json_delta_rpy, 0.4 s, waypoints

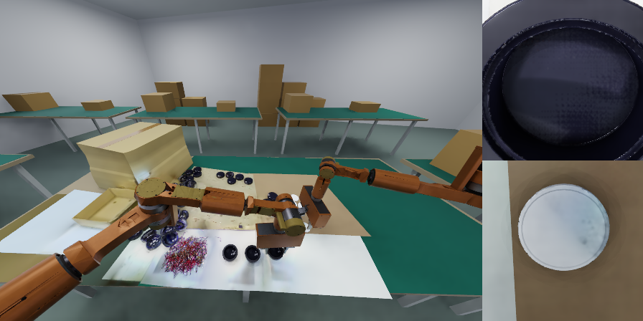R 743 -309 58, 0 0 -100, 100 -1 0, 60. L 620 -138 52, -1 -4 -100, 1 -100 4, 62. Base. Camera 366 1 635, 84 -1 -54, -1 -100 0

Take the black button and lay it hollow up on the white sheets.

{"right": {"position": {"x": 0.0, "y": 0.0, "z": -4.0}, "rotation": {"roll": -0.1, "pitch": 0.0, "yaw": 0.0}}, "left": {"position": {"x": -1.3, "y": -1.1, "z": -1.6}, "rotation": {"roll": 1.5, "pitch": -0.2, "yaw": 0.1}, "grip": 0.66}}
